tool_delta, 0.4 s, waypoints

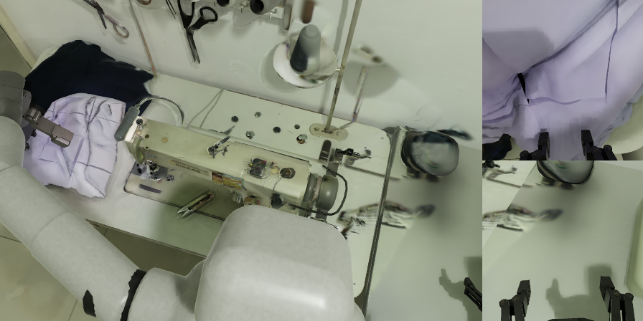R 529 952 153, -5 56 83, 100 -2 7, 72. L -589 1061 555, -26 96 7, -25 1 -97, 33. Camera 1131, 0 91 42, 100 0 0

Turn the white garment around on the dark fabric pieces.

R500500500500500500501 L503502505499500500501
